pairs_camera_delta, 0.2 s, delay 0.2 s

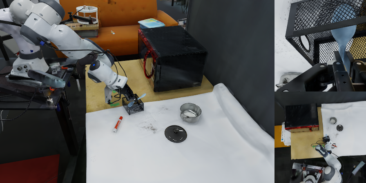R -11 49 1285, 62 54 57, -16 -62 77, 12. Camera 899, 0 -79 -62

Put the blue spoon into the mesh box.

position x=-3 y=+9 z=+6 rotation rx=-0.3 ry=-0.6 rz=-1.3 grip=-12
